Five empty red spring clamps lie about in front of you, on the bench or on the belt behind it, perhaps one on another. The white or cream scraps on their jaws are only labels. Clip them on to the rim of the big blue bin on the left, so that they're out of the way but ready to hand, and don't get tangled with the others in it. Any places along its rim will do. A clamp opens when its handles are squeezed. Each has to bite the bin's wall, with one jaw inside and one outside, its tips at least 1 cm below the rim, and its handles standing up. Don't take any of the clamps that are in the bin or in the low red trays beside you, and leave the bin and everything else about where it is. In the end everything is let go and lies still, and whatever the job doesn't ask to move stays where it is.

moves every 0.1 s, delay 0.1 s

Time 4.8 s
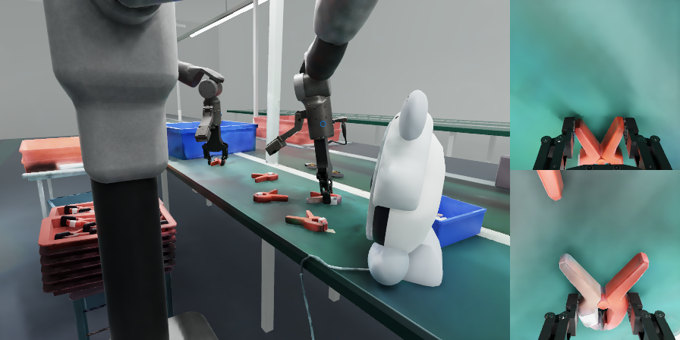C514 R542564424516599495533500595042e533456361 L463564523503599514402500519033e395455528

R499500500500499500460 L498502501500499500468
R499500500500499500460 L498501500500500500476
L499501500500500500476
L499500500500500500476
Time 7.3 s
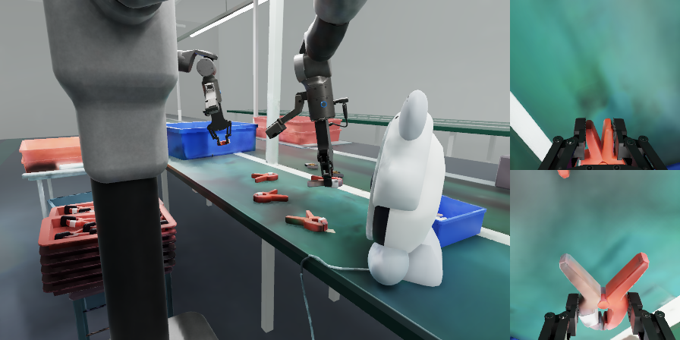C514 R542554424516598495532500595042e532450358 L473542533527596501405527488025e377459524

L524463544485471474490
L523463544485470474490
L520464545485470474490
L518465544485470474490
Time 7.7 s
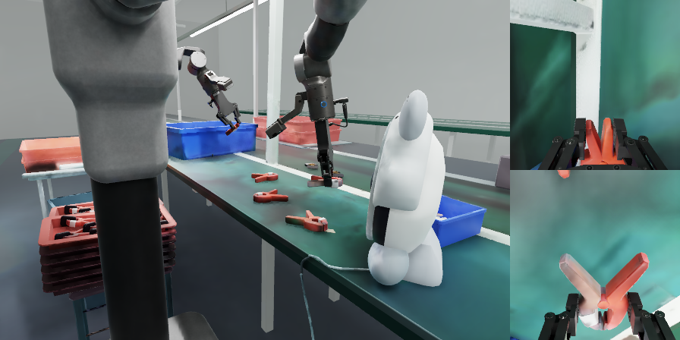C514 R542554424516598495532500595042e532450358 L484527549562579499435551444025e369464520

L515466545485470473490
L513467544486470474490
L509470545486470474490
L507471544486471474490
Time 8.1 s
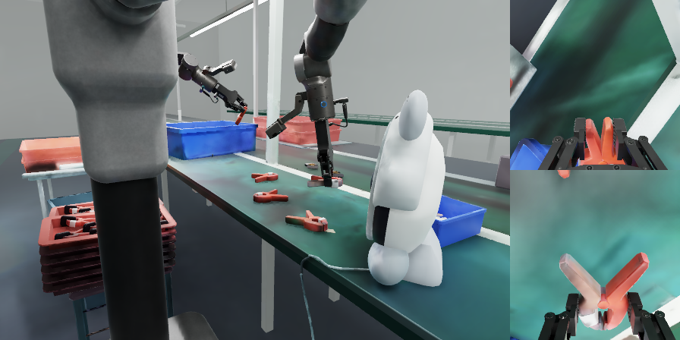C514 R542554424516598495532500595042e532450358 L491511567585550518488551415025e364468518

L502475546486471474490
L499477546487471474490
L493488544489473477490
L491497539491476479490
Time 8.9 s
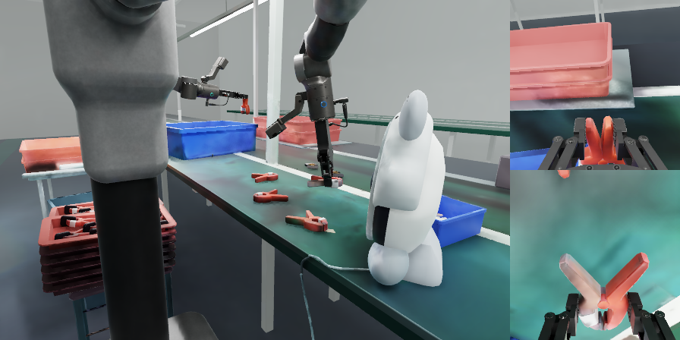C514 R542554424516598495532500595042e532450358 L488504595577511563561513422025e370464521

L497514501
L498508500
L498504501
L498504501
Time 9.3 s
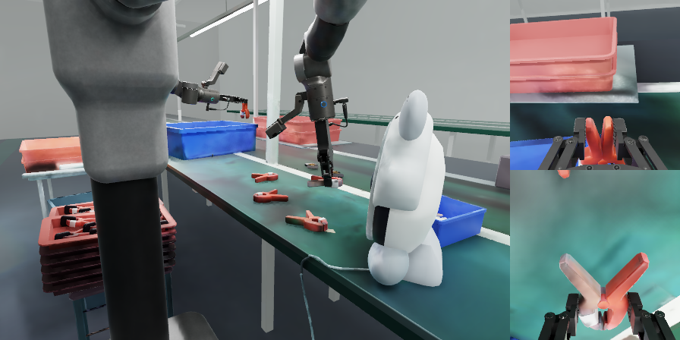C514 R542554424516598495532500595042e532450358 L488507595576511564562513423025e372463522

L498504501
L498504501
L499503500
hold
hold
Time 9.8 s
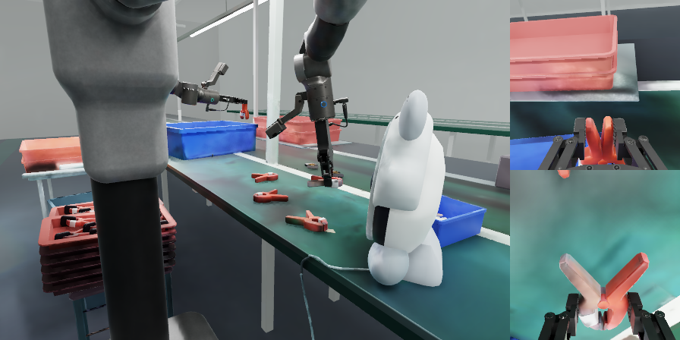C514 R542554424516598495532500595042e532450358 L487508595576512564562513423025e373463522

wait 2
L500508501499500500490
L500515501
L500522500498500500490
L500525500
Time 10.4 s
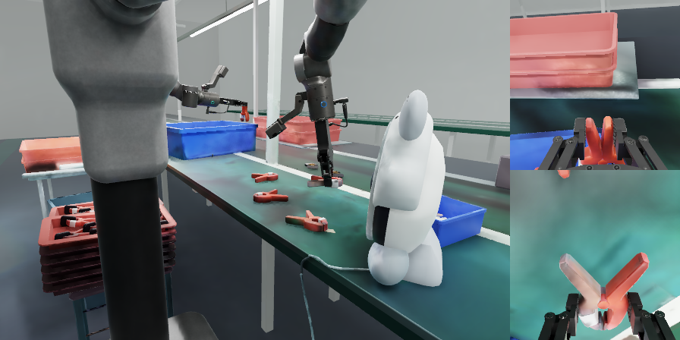C514 R542554424516598495532500595042e532450358 L487512595576512564563511423025e376462524

L500524499
L499523499
L499516500500500501540
L499510500500500501540
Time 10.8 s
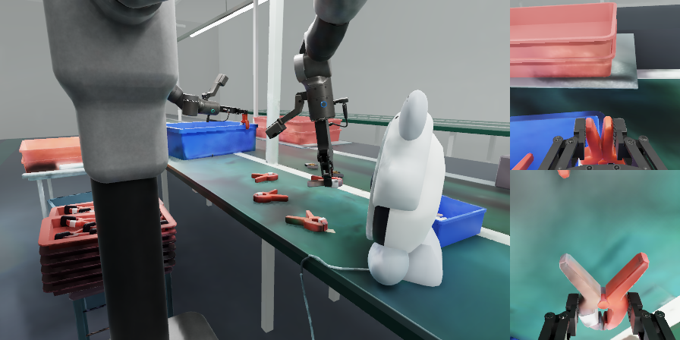C514 R542554424516598495532500595042e532450358 L487520595576513564563511423030e381461525

L500503500500500501540
L500501500500500501521e504496501
L500500501500500500508e504496501
L502497500
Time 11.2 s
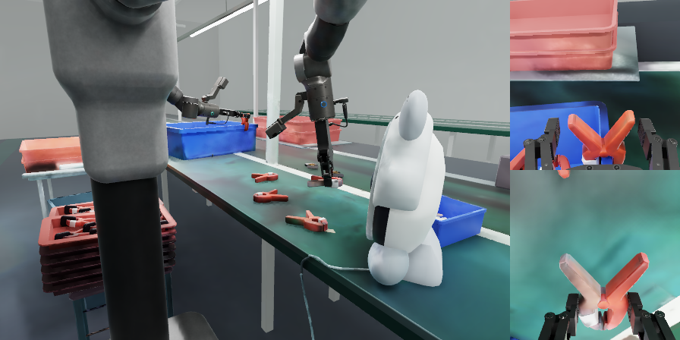C514 R542554424516598495532500595042e532450358 L487522595576514564563511423071e382461526

L501497501
hold
hold
hold
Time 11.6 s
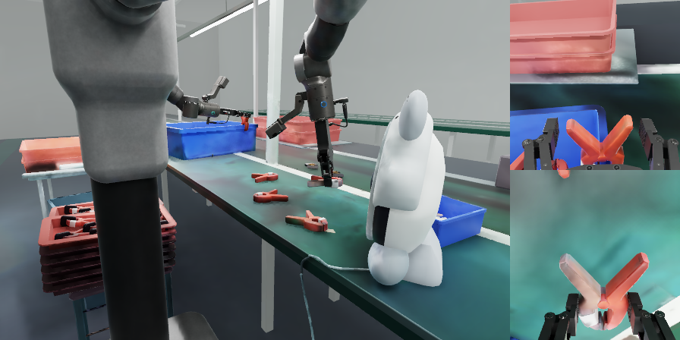C514 R542554424516598495532500595042e532450358 L487522595576514564563512423072e382460526

hold
L501498500
hold
hold
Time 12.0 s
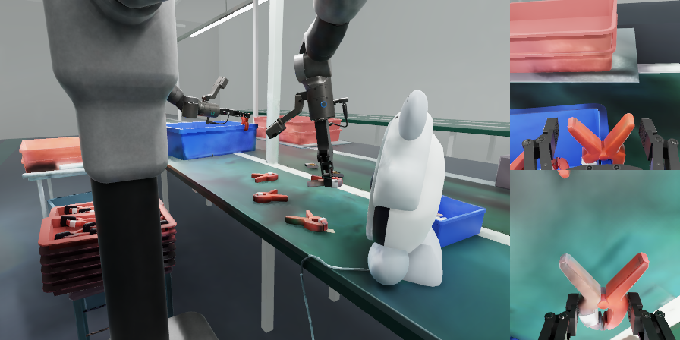C514 R542554424516598495532500595042e532450358 L487521595576513564563511423072e380461525

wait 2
R494495508502500503490 L495495495
R488490517505500506490 L489490491
R483484529509500509490 L483483483500503498500
R479481535512500512490 L481478476500506496500
R475476543515500516490 L487479459501512494500
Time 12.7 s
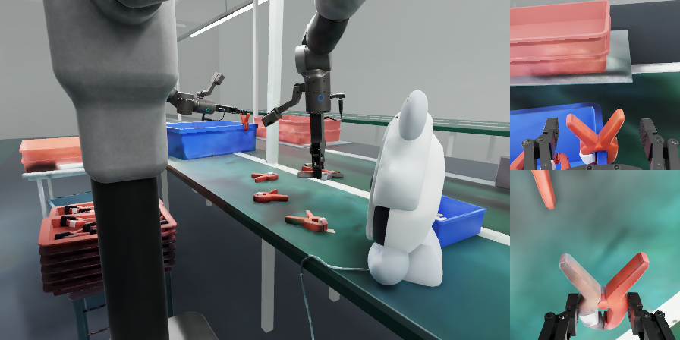C514 R535548434503600506532494595042e532451358 L482516588580513559558512419072e369466520

R472474546517500519490e501508497 L497479445502517492500
R472474547519500520490 L503486438501518493500
R472474546519500521490 L505491437502518495500
R471475545520500523490 L506496436502518496500
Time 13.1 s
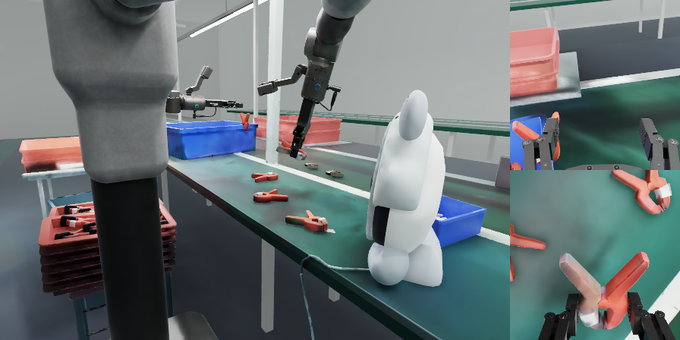C514 R522538453474592530535480592042e533456357 L483510564593503537536511407072e355474510

R471475545520500524490 L506498436502518496500
R470477543519501524490 L505500435503519497500
R469477544520501524490 L504502435503519498500
R470480539518500523490e498539512 L501502435503520499500e495503494
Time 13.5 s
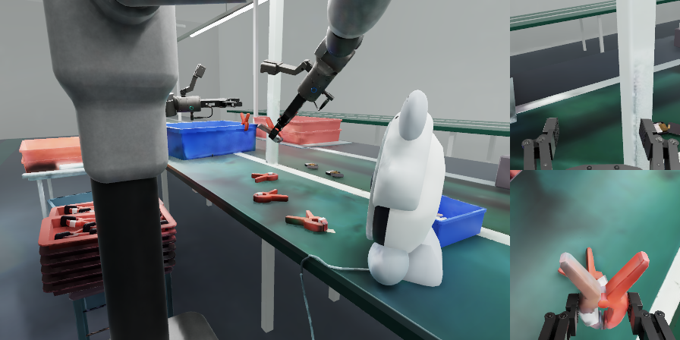C514 R508527471445565553544468584042e533467359 L486508537599496510510515402072e352475507

R473482535516500521490e496539514 L499502434504521499500e496503496
R477485529513500517490 L495500436506522499500
R482488524510501514490 L493499435507524500500
R488492517506501509490 L490501443508525502500
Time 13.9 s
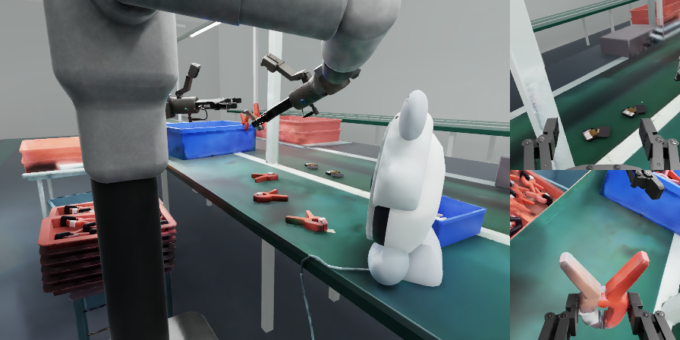C514 R498520483432538563552465578042e532478364 L484508510597496477478523405072e352475507

R492495511504500506490 L488501449509525503500
R497496506502500503490 L496502462509520503500
R500500502 L503503470509516504500
L507502480506511503500
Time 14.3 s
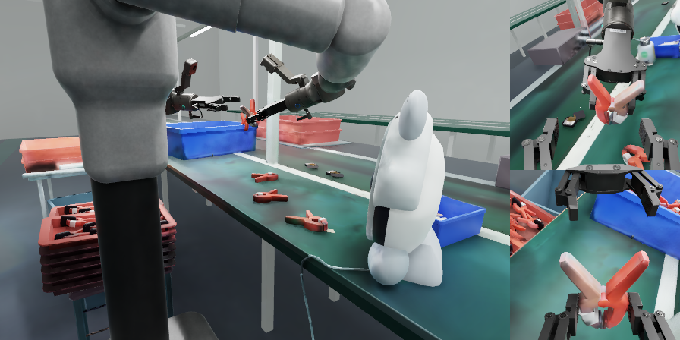C514 R496519486430532564554465576042e531481367 L482509492586506449450532420072e354473510

L509500489504506501500
L506501496502502500500
L502501499
hold
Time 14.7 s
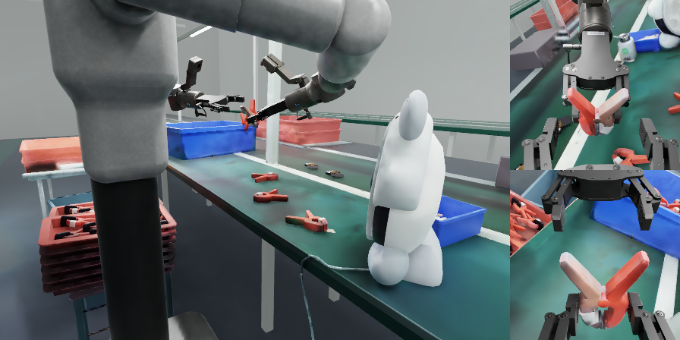C514 R496519486430532564554465576042e531481367 L485509490583508445446534423072e359470514

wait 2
L506501496
L513502492
L516503487
L518503485
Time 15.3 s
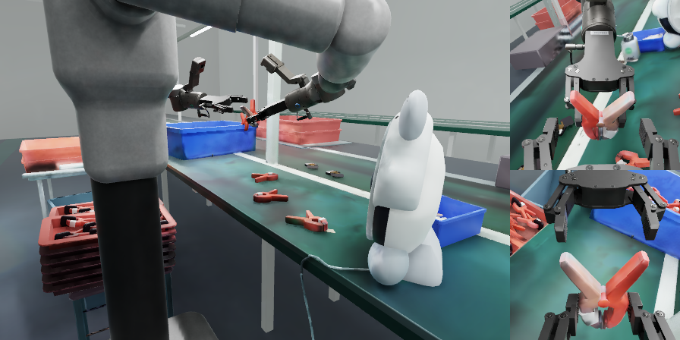C514 R496519486430532564554465576042e531481367 L489510488584508446447535423072e363468517

L516502485
L513503485
L509503489
L506503491
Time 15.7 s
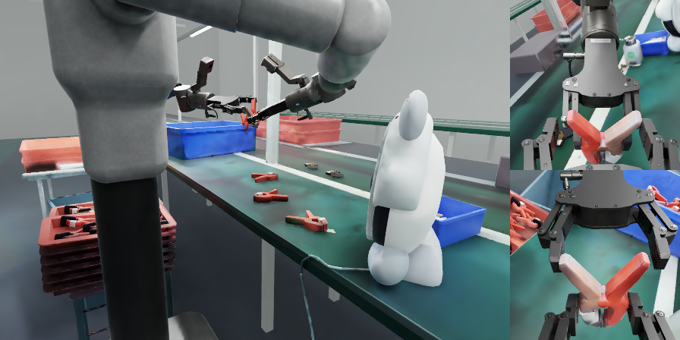C514 R497519486431532564554465576042e531481367 L496510483583508445446535423072e371464522

L502503495499501501479
L499502497499501501479
L499502499499500501486
L500502500500499501494
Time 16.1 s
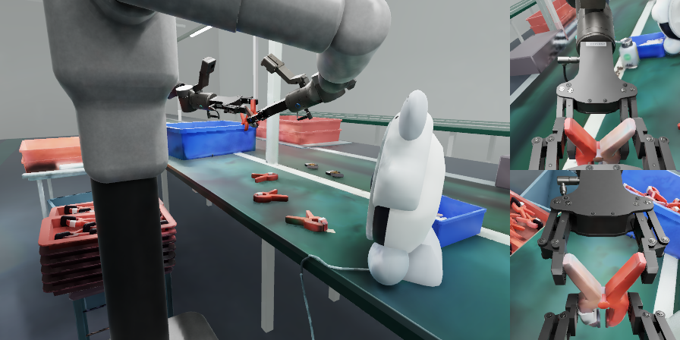C514 R497519486431532564554465576042e531481367 L496510482583508444445535424056e374463523

L500502501500499501495
hold
hold
R499499500500500500530 L500501501500500500460
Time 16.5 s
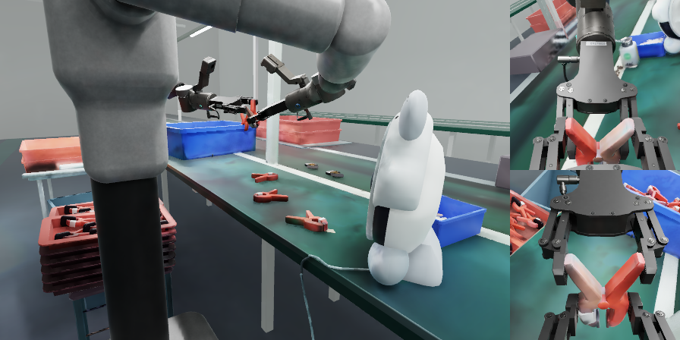C514 R497519486431532564554465576042e531481367 L496510482583508444445534424055e373463523

R499499500500500500530
R500499500500500500526 L500501501500500500460
R502500500500501499508 L500500498500500500473
R502500500 L500499498500500500477
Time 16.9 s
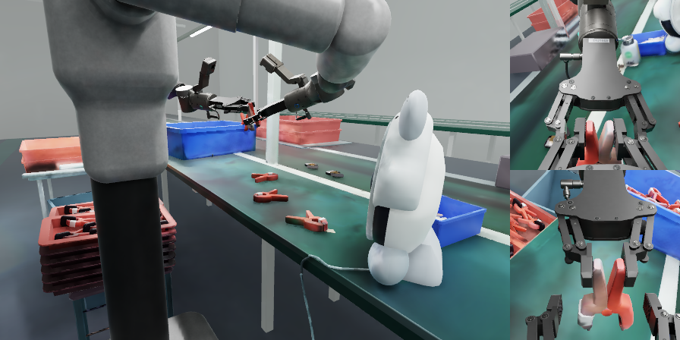C514 R496519486430532564554465576071e531481367 L496511483583509445446534423024e373463523

L499499498500501500477
L499499499500501500477
hold
hold
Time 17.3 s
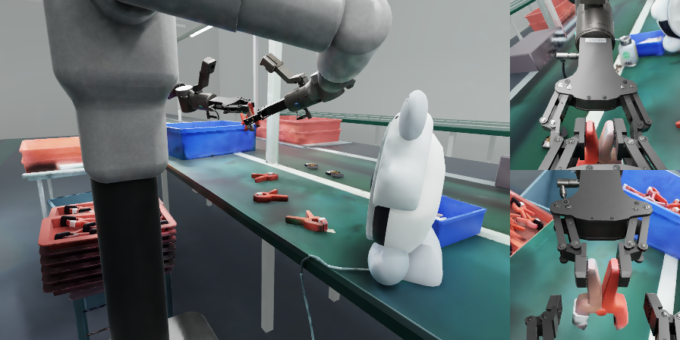C514 R496519486431532564554465576071e531481366 L496511482583509444445534424024e372463522

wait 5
R507497494 L493499506
R513494488 L485499511
R522492478497500499500 L477498520497495500490
R527490470494499498500 L471497524494491500490
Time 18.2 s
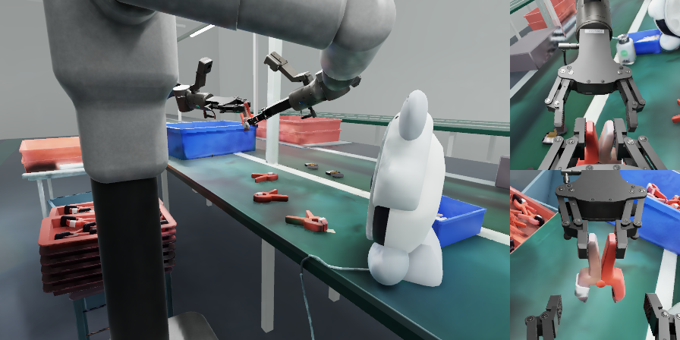C514 R501518481431535563554466577071e532479362 L490511486583509445446533423024e364467517

R526502457487501495500 L473501537487480500490
R521516448482502492500 L478507549482470501490
R513525442480502491500 L484510556482469504490
R510526442481503491500 L491506560484471504490
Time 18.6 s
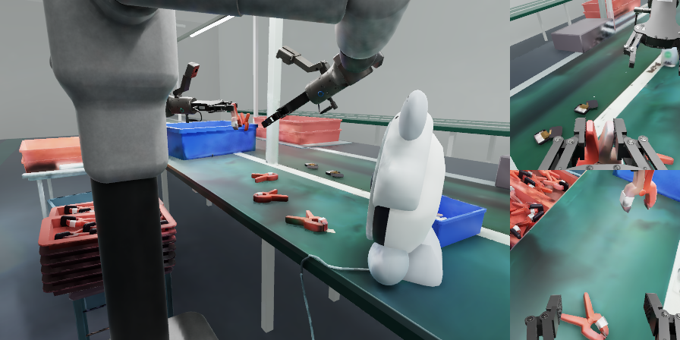C514 R510523461437555555553479582071e532472349 L482512506597502477477513403024e349476503

R508524440481504491500e492490461 L497499563488474503490
R508523440482505490500e490491461 L498497563491477504490e493510487
R508519441483505490500 L499492564494479504490e497510493
R508518439483506490500 L499487566495480503490
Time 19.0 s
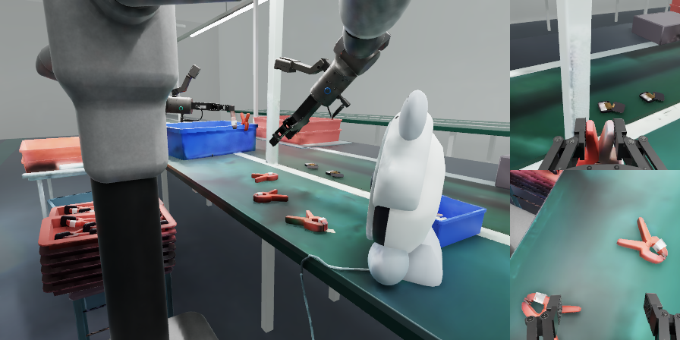C514 R515533436450576541558494581071e528467334 L481512533599508512512498401024e345479498

R510516439483507489500 L499487565497482504490
R510515439483508488500 L500486565498483505490
R512513439484509487500 L500486565499484505490
R512513439484509486500 L500486565499484505490
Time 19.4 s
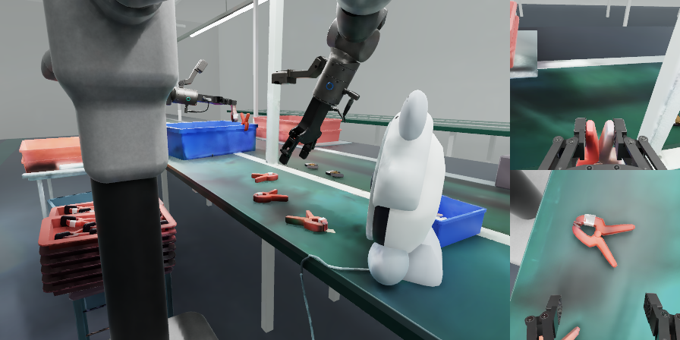C514 R521540411470592525567501574071e522463320 L480508560592516537538495408024e348479501

R512513446484509486500 L499490560500485505490
R511514452485510487500 L500492555501487506490
R508517465488509489500 L500501544501488506490
R505519474490507490500 L500505535501489505490
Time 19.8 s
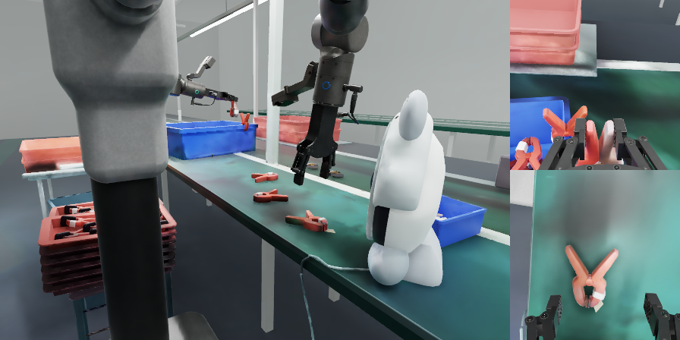C514 R527546391492599507578501563071e516462312 L478505583580523555557499418024e354476509

R501517486493504493500 L501512518500493504490
R498514494495503496500 L501512508501495503490
R498508499497501499500 L501509501501498502490
R498503500e503496503 L501505498
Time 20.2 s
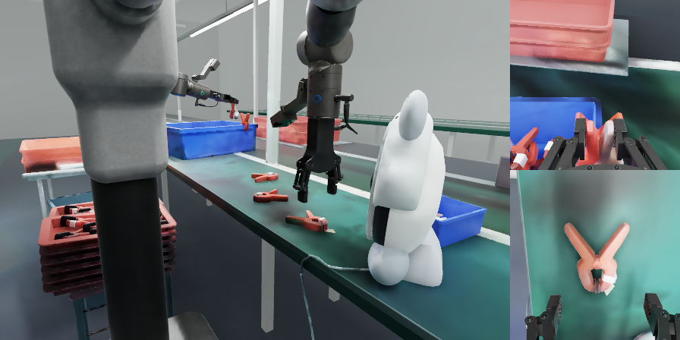C514 R528551388500600500581500559071e516462313 L478509588575525562564501423024e358473513

L501503498
L501503498
L501503498
L500502499
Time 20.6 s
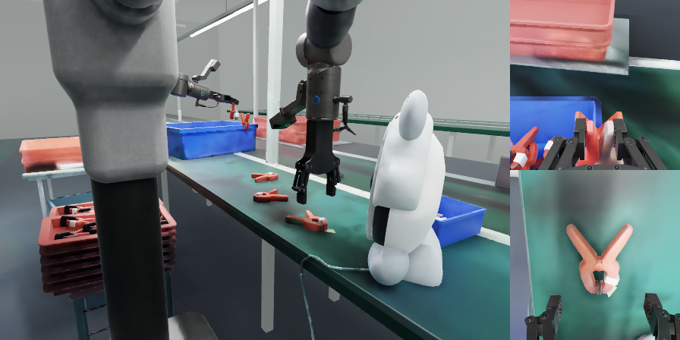C514 R528552388500600500581500559071e517462313 L478509588575525562563502423024e358473513

L500502499
hold
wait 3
R498511500 L501507500
R497522501500501500500 L501514500
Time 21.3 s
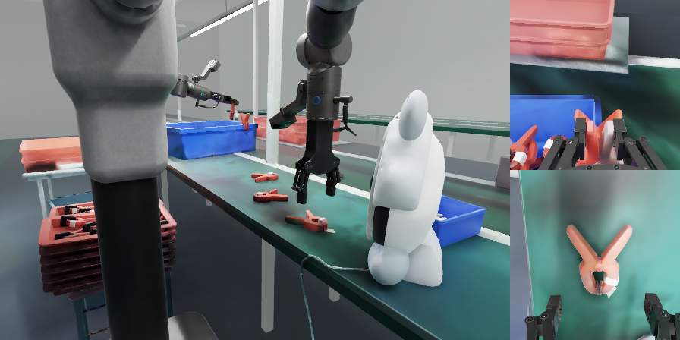C514 R528553388500600500581500559071e517462314 L479510588575525561563502422024e359472514

R495528499 L499522500
R496527499 L498525500
R497521498 L498524501
R498515498 L498522501
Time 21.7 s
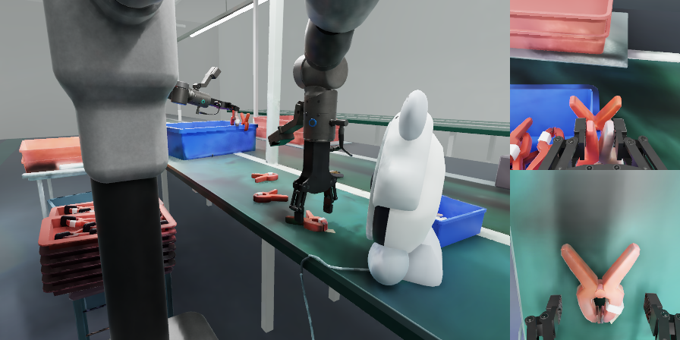C514 R527563388500600500581500558071e519465316 L479518587575525561563502422024e361470516

R499507499 L499515501499500501540
R499503499 L499510501499500501540
R500501500500501500460 L499504502500500500540
R500500500500501500460 L499502501500500500521
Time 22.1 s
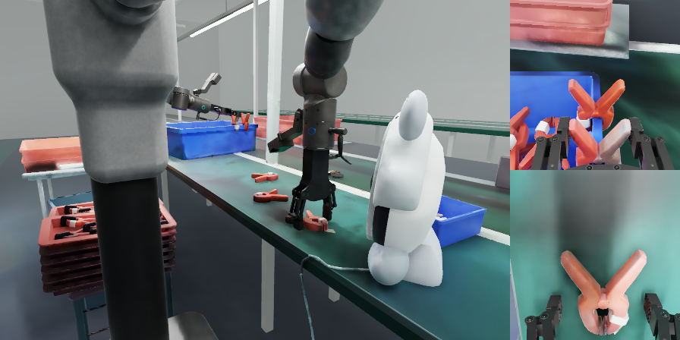C514 R526565388499600500581501558060e519465317 L479522588575526561563501422064e364468517

R500500500500500500460 L499501501500500500508
R500500500500500499460
R500500500500500499460
R500500500500500500460
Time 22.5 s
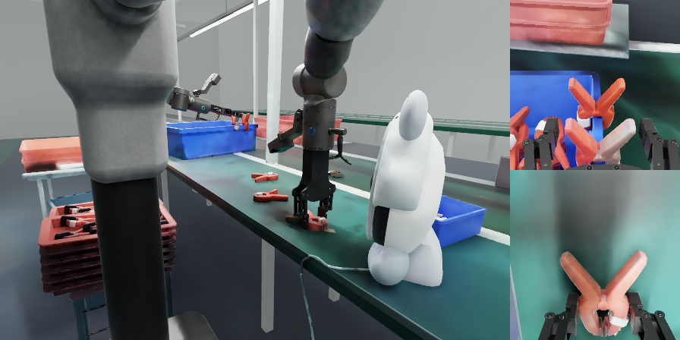C514 R526565388500600500582500558042e519465317 L479522588575526561563501422072e364468518

hold
R500491499
R500481500
R502473501
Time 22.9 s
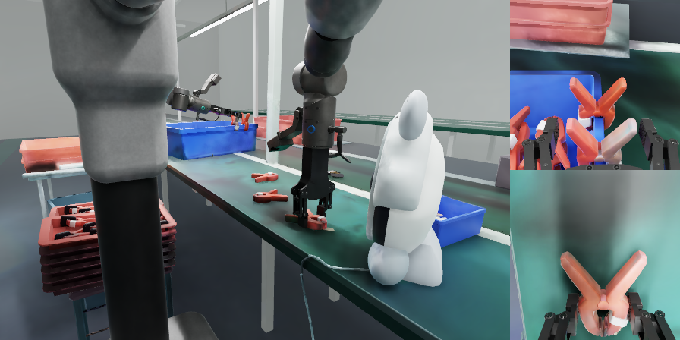C514 R526561388499600499582501558042e519464316 L478523588575526561563501422072e364468518

R502471502
R502482502
R502493502
hold
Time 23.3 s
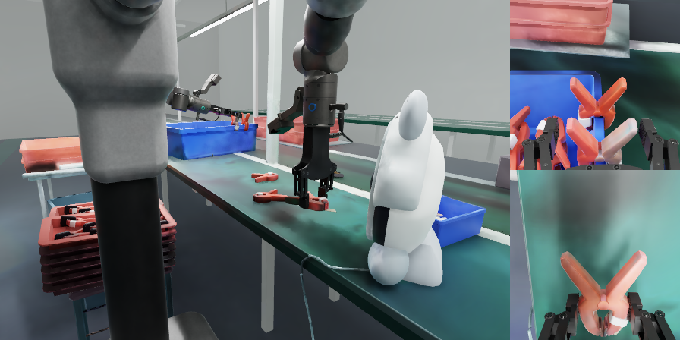C514 R526554388500600500582501558042e518462315 L478523588575526561563501422072e363469517

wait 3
R498494511503497502490 L495494496
R496489521505494503490 L490489492
R494483535508491505490 L486477483501503496500
R491479544510489507490 L484469476502506493500
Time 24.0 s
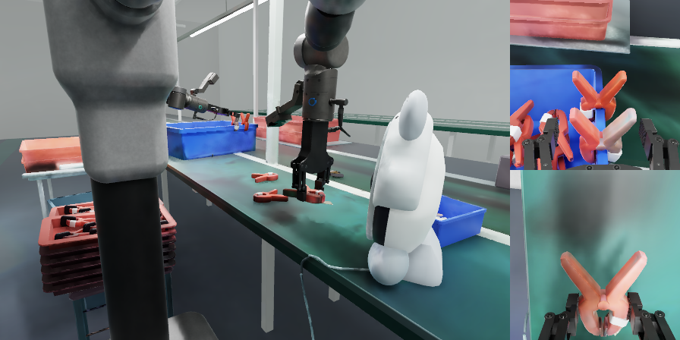C514 R524550396494600506577500564042e520462317 L475519584577525559561502420072e357473511

R490474552512487509490 L488471460502511488500
R488471556513486510490 L495476445503516486500
R487470558514487511490 L501484438503517486500
R485471557515487511490 L504488437503516487500
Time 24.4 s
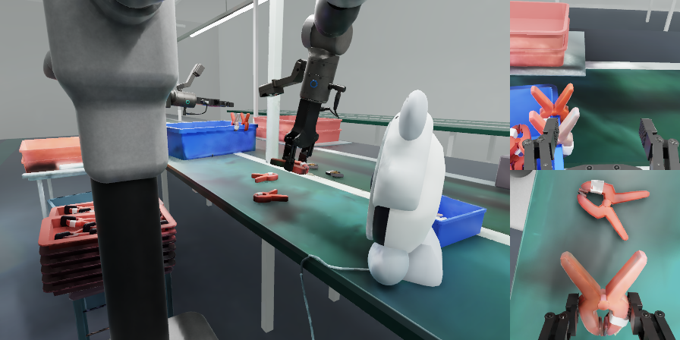C514 R518539418477595522563497578042e525461327 L473509564590507543543496410072e346480499

R485471557514489511490 L506493434503517488500
R483471557514490512490 L506495434503517488500
R482470557513491512490 L506497435503517489500
R481470556513492512490e510502538 L507498434503518489500
